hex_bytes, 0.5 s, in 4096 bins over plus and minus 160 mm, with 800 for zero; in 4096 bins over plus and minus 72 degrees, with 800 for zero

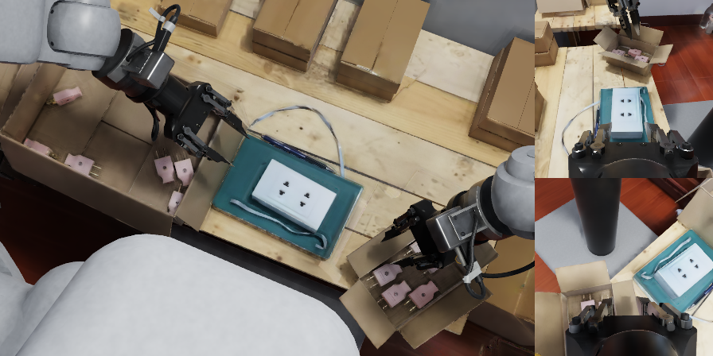R 178 1114 113, -41 90 -13, -43 -6 90, 32. L -46 1094 261, 62 71 -34, -49 0 -87, 46. Camera 1256, 0 98 19, 100 0 0

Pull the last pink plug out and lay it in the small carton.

84D8877AB7E680581AA3A8058008008008008007BE
